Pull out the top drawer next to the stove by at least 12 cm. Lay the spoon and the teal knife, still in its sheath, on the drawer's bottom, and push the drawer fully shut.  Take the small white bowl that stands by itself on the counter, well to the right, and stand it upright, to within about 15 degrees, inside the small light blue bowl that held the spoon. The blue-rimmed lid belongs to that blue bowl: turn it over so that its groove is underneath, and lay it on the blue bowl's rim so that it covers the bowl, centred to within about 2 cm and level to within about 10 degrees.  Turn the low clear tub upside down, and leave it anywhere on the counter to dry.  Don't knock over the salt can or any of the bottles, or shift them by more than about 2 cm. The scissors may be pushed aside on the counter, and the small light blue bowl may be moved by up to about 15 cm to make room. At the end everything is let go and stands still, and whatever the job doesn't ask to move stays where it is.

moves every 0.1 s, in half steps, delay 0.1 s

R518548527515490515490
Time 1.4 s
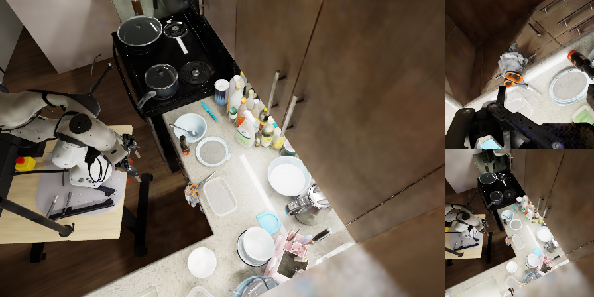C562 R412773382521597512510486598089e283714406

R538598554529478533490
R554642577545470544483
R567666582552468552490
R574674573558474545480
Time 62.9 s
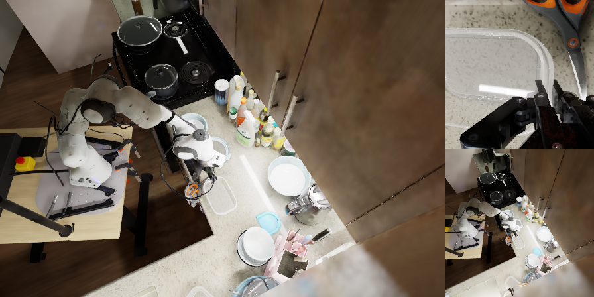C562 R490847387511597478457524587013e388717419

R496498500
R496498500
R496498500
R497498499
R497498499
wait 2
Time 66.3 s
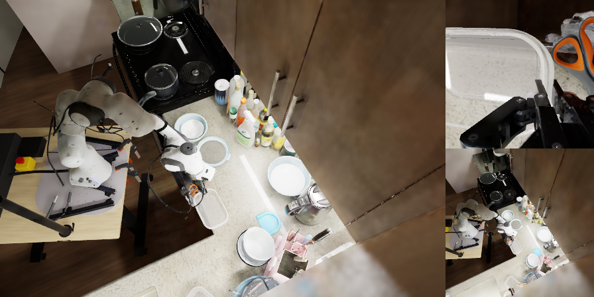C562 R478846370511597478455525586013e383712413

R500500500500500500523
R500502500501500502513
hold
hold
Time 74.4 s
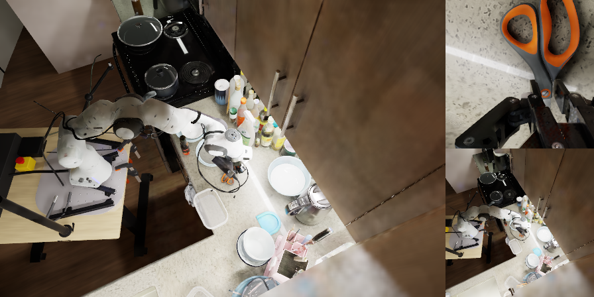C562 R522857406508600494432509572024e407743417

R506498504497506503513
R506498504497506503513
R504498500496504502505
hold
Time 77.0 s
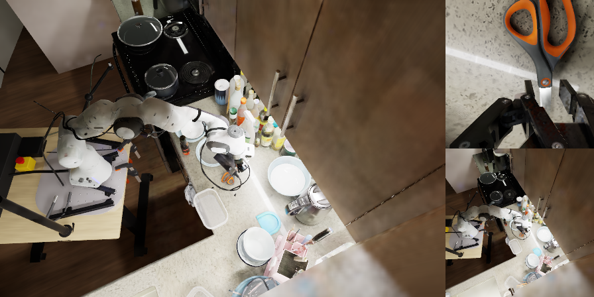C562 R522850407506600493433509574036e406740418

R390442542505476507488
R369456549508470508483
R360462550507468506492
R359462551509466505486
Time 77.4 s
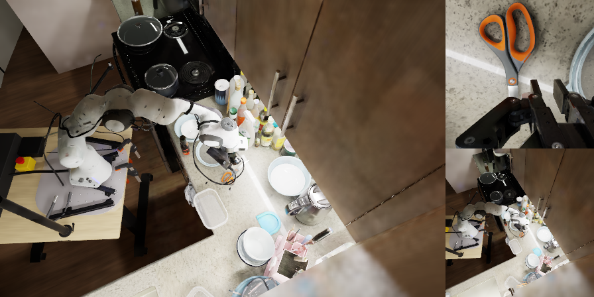C562 R509843413502600495426505567015e398728420

R359462551508466503493
R364466548510466502488
R372470545509468501493
R405502531508474499494
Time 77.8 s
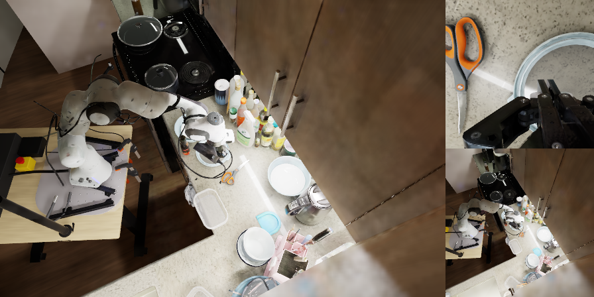C562 R490840421498600499417499556001e388717420

R436532518505482496500
R466534508503488497500
R488526503502492495500
R503508501502492495500
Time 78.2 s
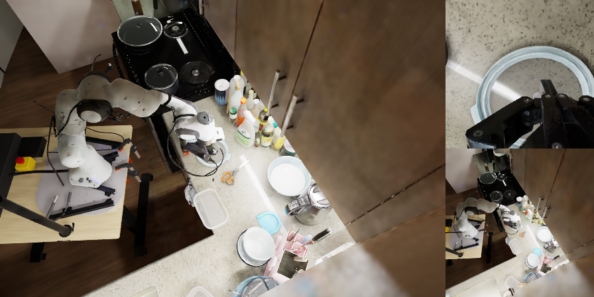C562 R481844423497600500415498552000e383713419

R512500502502494495500
R512496502502494495500
R512496502502494495500
R510498502502496495500
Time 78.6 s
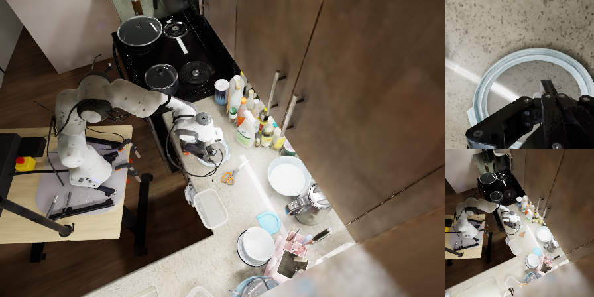C562 R482844423499600500414499550000e383713419

R505498502
hold
hold
hold
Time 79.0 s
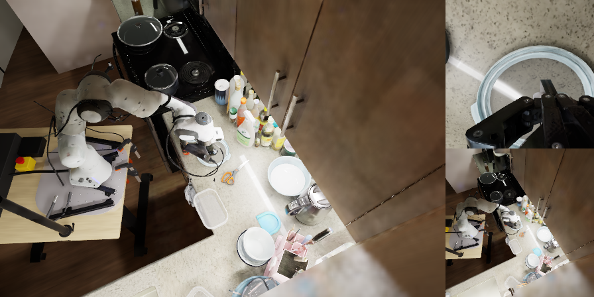C562 R482844423500600500413500549000e383713419

hold
R497532503503504501500
R498564505503506501500
R499570503
R504568500
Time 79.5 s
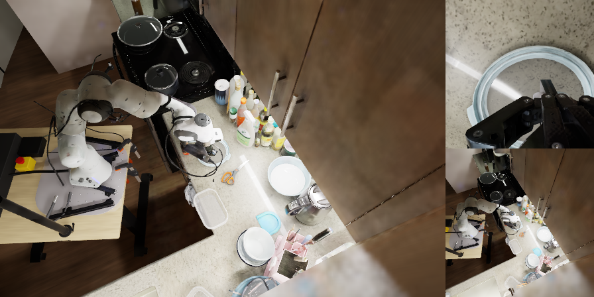C562 R481848424500600501414500551000e384714419

R508552499
R510536498
R511522500
R511512500
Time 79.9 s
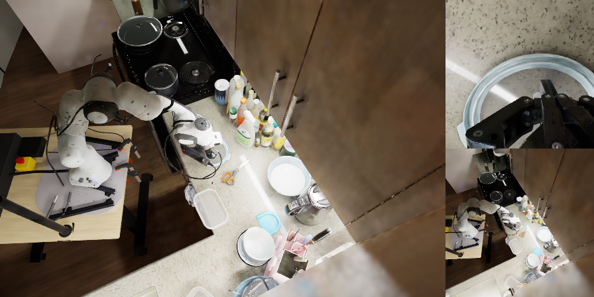C562 R481854424500600501414499551000e387717420

R497510477
R482508453
R469508433
R458504420
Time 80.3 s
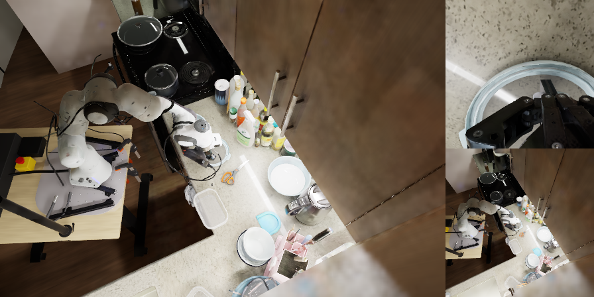C562 R479856419500600501414499551000e387717419

R451498419
R447492420
R500500500
R500500500
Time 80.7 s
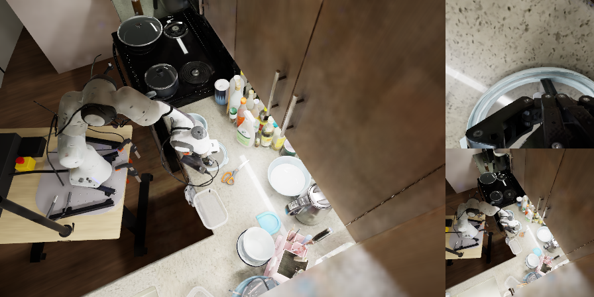C562 R476856412500600501414500551000e387716417

R510500518
R510502518
R509502511
R510500504
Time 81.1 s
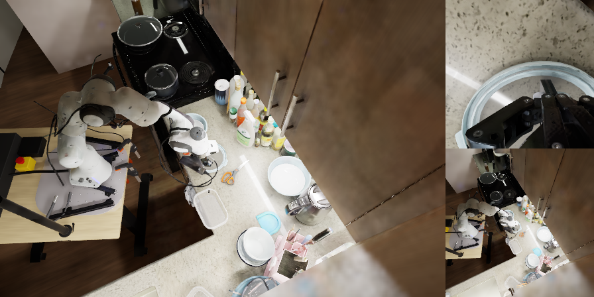C562 R476856414500600501414499550000e386715416

R510500504
R510500504
R508502503
R507504501
R504504500
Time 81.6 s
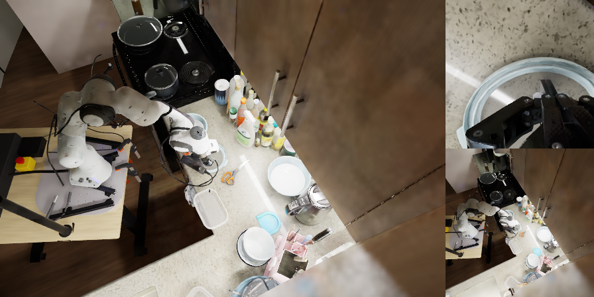C562 R477855414501600501414500551000e386715416

R502506499
R499504498
R499504498
hold
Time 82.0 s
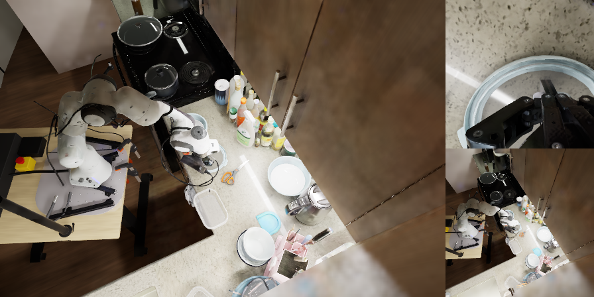C562 R477856414500600501414499552000e387716417

hold
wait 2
R492492492498502501500
R487486484497506499500
R479484470497506499500
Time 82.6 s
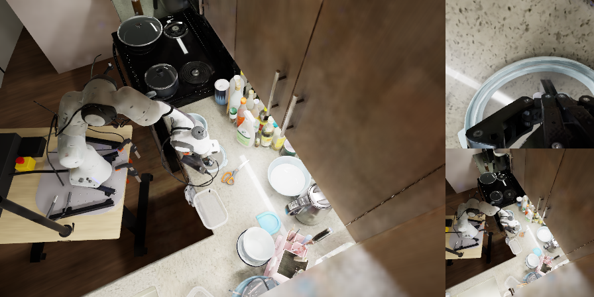C562 R477856414500600500415499553000e387716417

R468484461
R458486452
R450486449
R447486446
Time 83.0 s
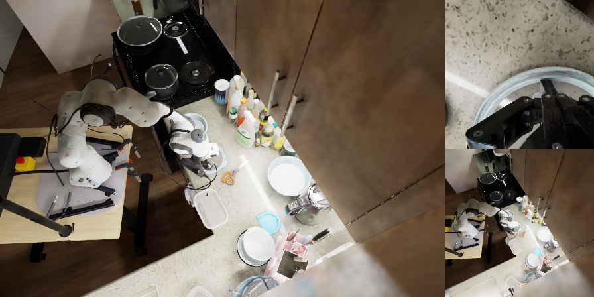C562 R475856408499600499417499556000e386715416

R446486444
R447486442500496496500
R448486444500494496500
R448488444502494495500
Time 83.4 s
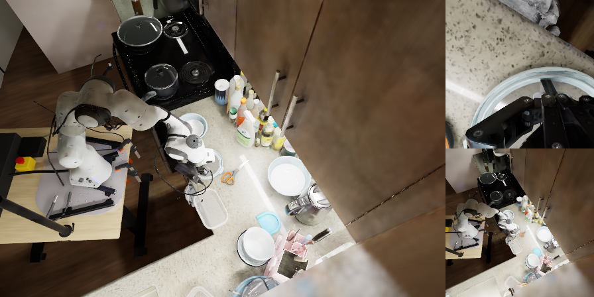C562 R469856399498600499418499557000e384713413

R449488446502492495500
R449488446502494495500
R449488446502494495500
R460488462502494495500
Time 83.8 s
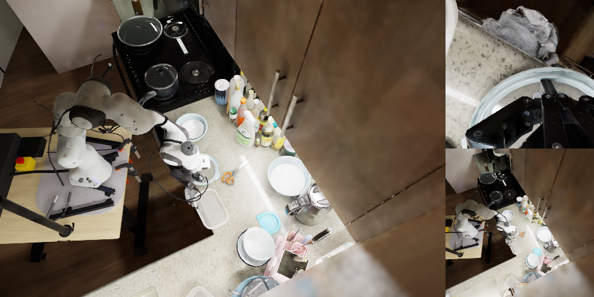C562 R464856391497600499418498557000e382711410

R470488480502494495500
R481488495501492493500
R486488504501492493500
R489488505501492493500
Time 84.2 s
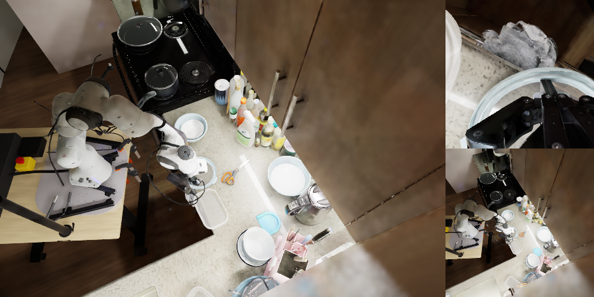C562 R462856388497600499418498557000e381710409

R489488505502494495500
R489488505502496495500
R493490503
R496494502
